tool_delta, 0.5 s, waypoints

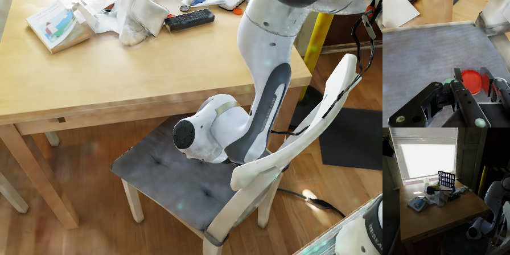R 160 886 599, 52 78 34, 55 -1 -83, 30. Camera 651, 0 77 63, 100 0 0

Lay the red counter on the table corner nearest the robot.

R660541423481493517470
